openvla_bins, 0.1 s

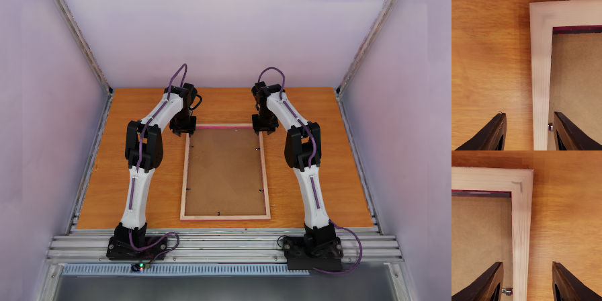R 161 -78 1109, 3 49 87, 100 -5 -1, 37. L -174 -69 1100, -5 50 86, 100 4 3, 38. Camera 967, 1 -51 -86

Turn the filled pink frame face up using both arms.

129 128 128 128 129 129 104 128 128 128 128 128 128 105
